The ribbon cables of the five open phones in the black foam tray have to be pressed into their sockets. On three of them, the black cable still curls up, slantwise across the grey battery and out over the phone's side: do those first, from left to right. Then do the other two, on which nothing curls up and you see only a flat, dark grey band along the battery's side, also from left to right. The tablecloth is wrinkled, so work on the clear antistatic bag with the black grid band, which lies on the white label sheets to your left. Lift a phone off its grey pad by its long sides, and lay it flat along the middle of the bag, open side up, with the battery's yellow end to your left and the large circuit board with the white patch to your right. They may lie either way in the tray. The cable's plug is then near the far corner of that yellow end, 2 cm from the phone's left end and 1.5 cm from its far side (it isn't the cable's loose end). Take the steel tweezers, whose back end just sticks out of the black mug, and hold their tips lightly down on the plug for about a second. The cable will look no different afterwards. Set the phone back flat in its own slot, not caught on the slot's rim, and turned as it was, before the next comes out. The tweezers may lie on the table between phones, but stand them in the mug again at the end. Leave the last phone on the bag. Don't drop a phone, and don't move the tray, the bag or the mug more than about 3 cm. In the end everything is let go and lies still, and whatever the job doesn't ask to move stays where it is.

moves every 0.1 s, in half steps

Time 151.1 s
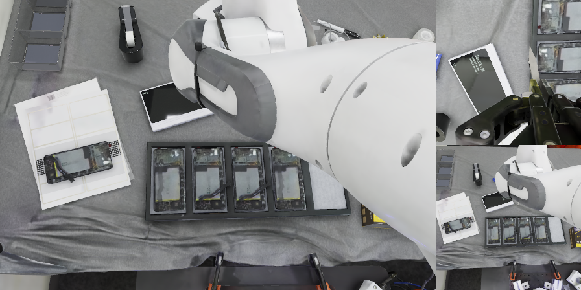C569 R516669339496600499498499400007e544546238

R401504489
R401506489
R398510491499504503493
R400514494
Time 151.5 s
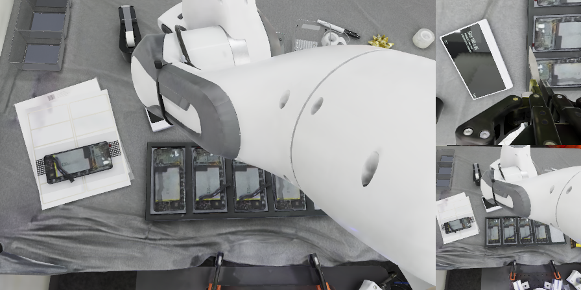C569 R502669335495600500498500400007e542546238

R398518496
R396520499499506503493
R396520502
R394520506
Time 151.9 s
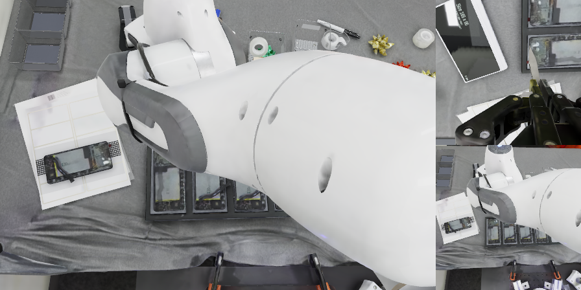C569 R488671332493600500497499400007e539547239

R394522506
R395524508
R395526508500504500493
R393526509
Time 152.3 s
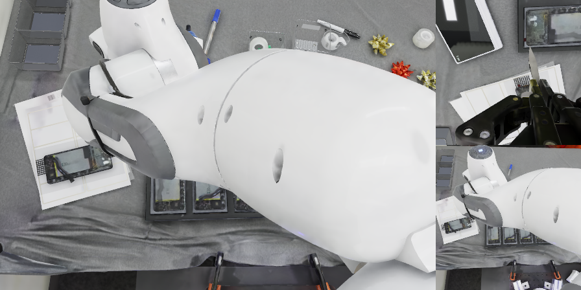C569 R474674329493600500497499400007e536549243

R393528509
R393528509500504500493
R390528508
R392528507501504502493
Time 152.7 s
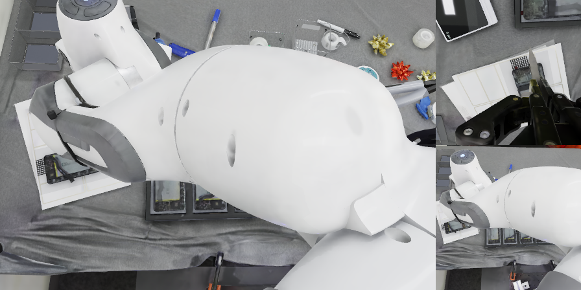C569 R460677327492600500497499400007e532552248

R390530508
R390530508
R392530507
R390530508
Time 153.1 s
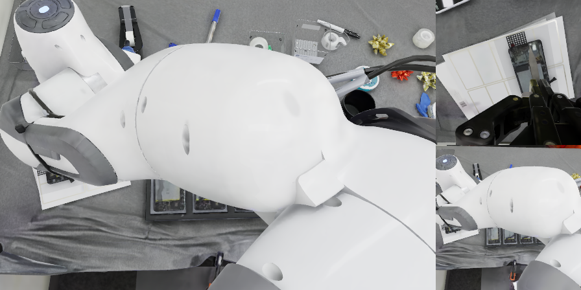C569 R446679324491600500497499400007e527556253

R390532508500504500493
R392534507
R393534509
R393536509
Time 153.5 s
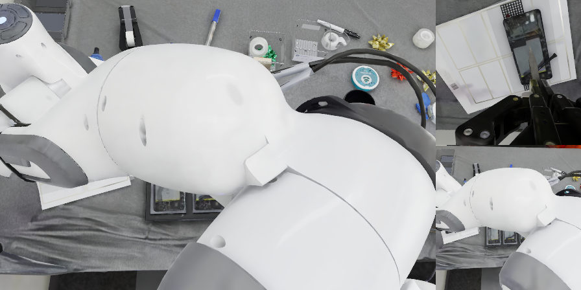C569 R431682322488599500497499400007e521561257

R395536508
R424530512
R434532513499504496493
R445534515501504494493
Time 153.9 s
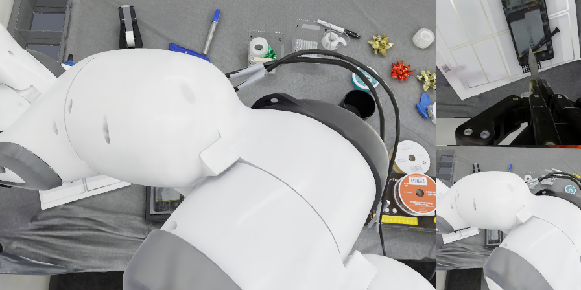C569 R419685320487599500498499400007e515566260

R448534513500504493493
R450534512500504493493
R455532511500504493493
R462528511502504492493
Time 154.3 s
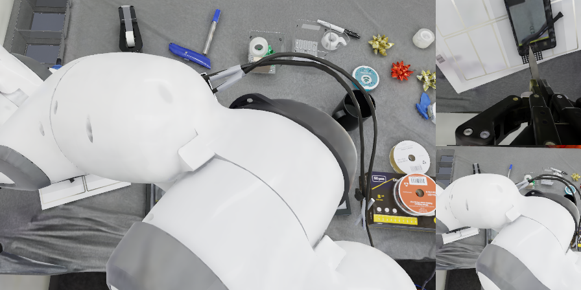C569 R412687320485599499498499400007e512570262

R474524512502504492493
R484526513502504492493
R491528516502504492493
R494530516502504492493
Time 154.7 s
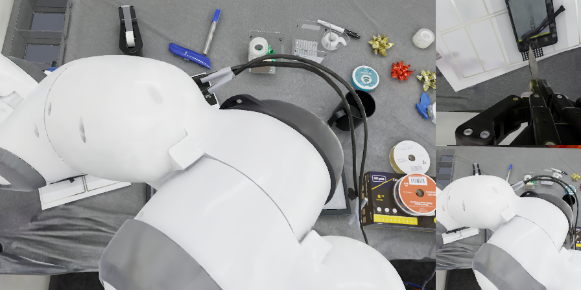C569 R410689319485599499498499400007e510572262

R494534516502504492493
R493532514502504492493
R492528513502504492493
R490522514503504493493
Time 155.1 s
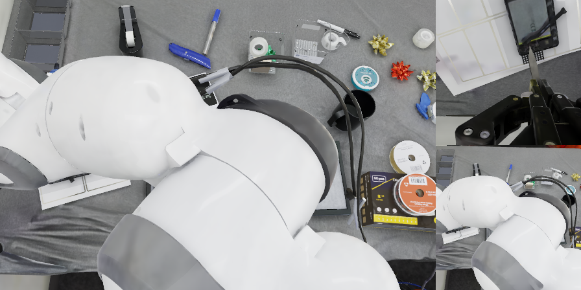C569 R411692319486599498498498400007e510573263

R490518514503504493493
R491514516503504493493
R493514514503504493493
R493514514503504493493
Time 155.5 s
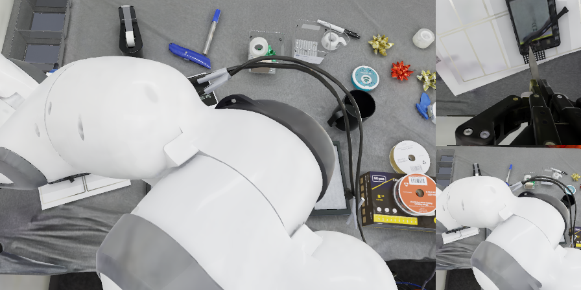C569 R410692320487599499497499400007e509574264

R493514512503504493493
R494510506
R498504504
hold
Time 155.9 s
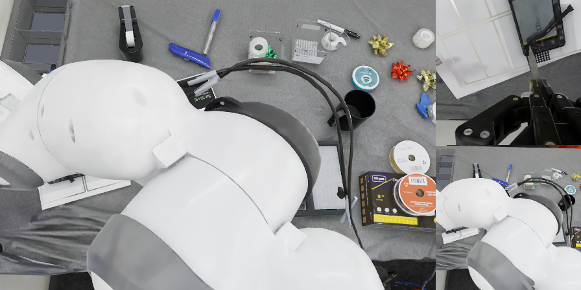C569 R409694321489599500496500400007e507576264

R504496502
R503496501
R503498498
R503498498
R502498496
R502498496
R502498496
R502498496
R502500496
R502500496
R501506494
R502512492
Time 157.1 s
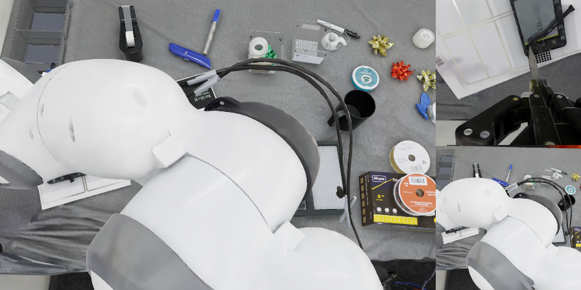C569 R409694322489599500495500400007e507576264

R500518493
R498520494
R498520497
R494522499
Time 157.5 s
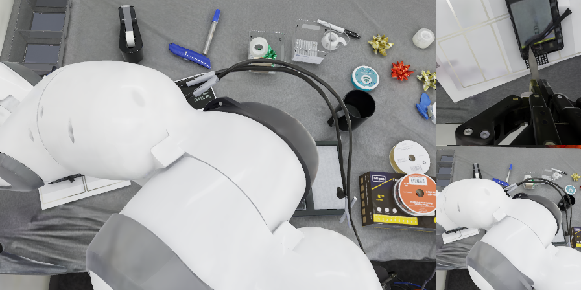C569 R410695320490600500496499400007e507576264

R494518502
R492514503
R493512504
R492510506
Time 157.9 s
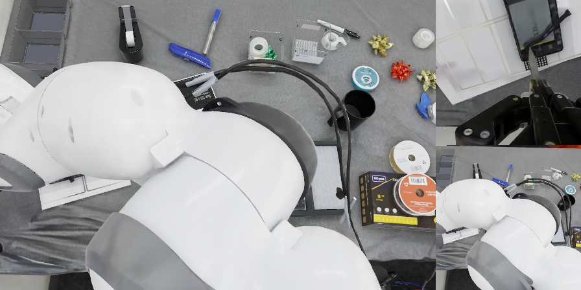C569 R410697320491600499496499400007e507577264

R492510506
R493510504
R495510503
R498508504
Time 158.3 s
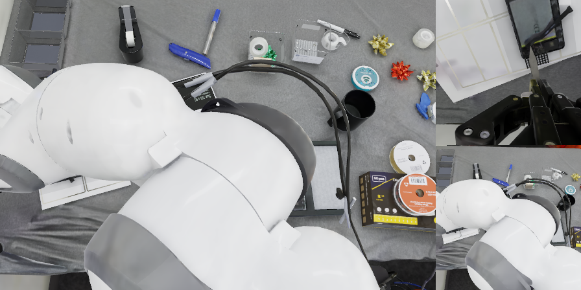C569 R409697320490599500495500400008e506577264

R499508503
R502508503
R504508502
R504508502
R504508502
R504508502
R504506502
R504506502
R504508502
R504500502
R504494502
R507466503
R509438503
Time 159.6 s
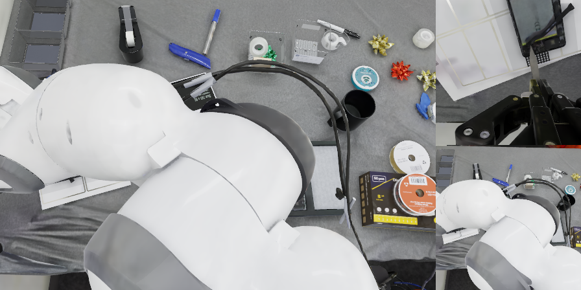C569 R409697320489599501495500400007e507577264

R536428507
R563420511
R592428508497500495492
R612438502494498494492
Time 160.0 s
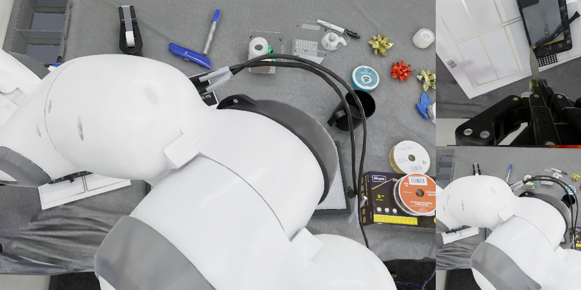C569 R414690325489599504493503400007e510572263

R618446493491496494492
R616450487491494494492
R614452484492494496492
R610452482493494497492
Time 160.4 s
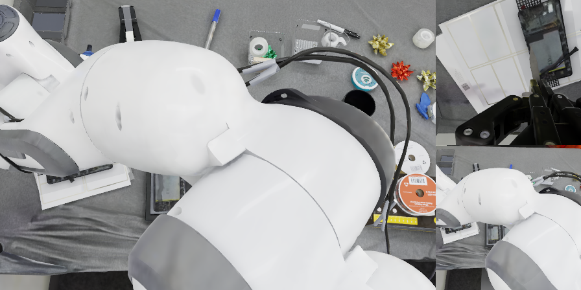C569 R430687329491600503493502400007e518566261

R610452482493494497492
R610450484494494499492
R606452487494496499492
R606452487494496499492
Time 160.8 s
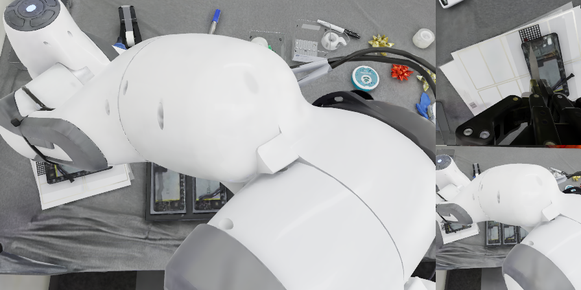C569 R443684331492600502493501400007e524561258

R605454488494496499492
R602454487494494499492
R602454487494494499492
R604454486494494499492
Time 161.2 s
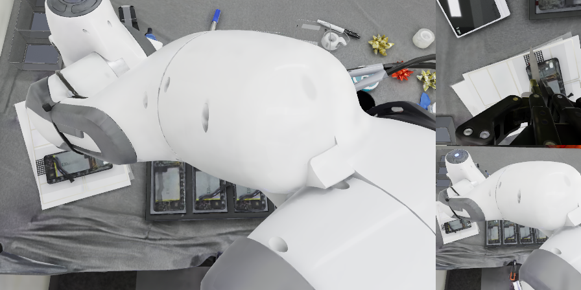C569 R459680334493600502493501400007e530556254

R603456484496494498492
R604456483496496498492
R604456483494496499492
R603456484494496499492
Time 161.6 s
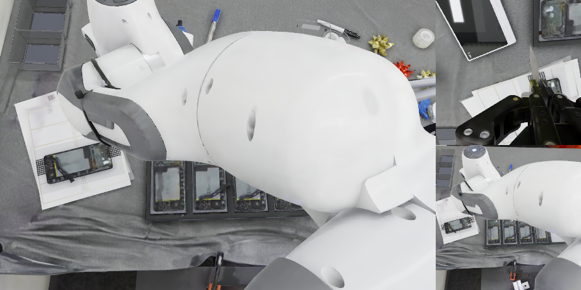C569 R473677336494600503493502400007e535552249

R604458486494494499492
R604458486493494497492
R602460483493494497492
R602462483492494498492
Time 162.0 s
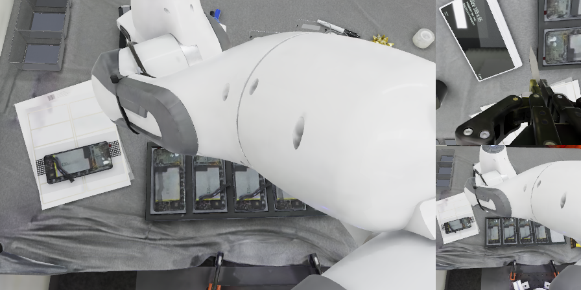C569 R488674340495600503493503400007e539550245

R600464481492496498492
R599464482492496498492
R599468482492496498492
R596470482493494500492
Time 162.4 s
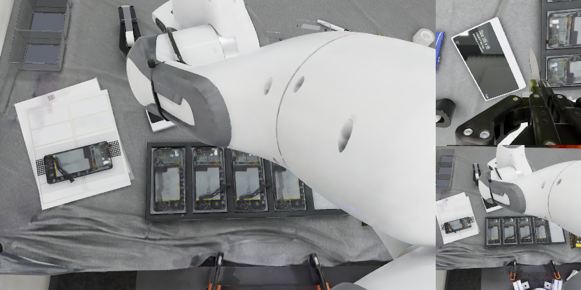C569 R503672342497600503493503400007e542548242

R594472483491494501492
R594476483491494501492
R593478484491496501492
R590480483491496501492
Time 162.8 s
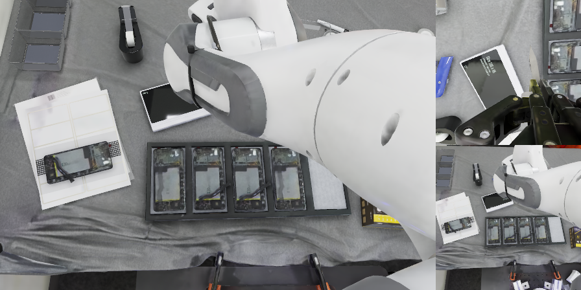C569 R518671345498600503493503400007e544548241

R588480484491496501492
R588480484491494501492
R589480486494494502492
R589480489494494502492
